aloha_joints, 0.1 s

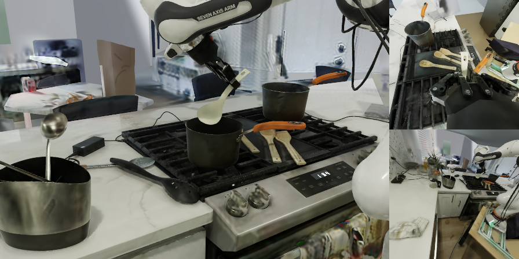R joints -67 12 49 -92 -45 77 -56, 413 -365 261, -53 -45 -72, -62 79 -3, 18. Camera 211 624 459, 29 -90 -32, -95 -31 0
[-1.171, 0.212, 0.860, -1.600, -0.790, 1.335, -0.976, 0.22]

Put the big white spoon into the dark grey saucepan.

[-1.176, 0.218, 0.847, -1.746, -0.824, 1.452, -0.960, 0.01]
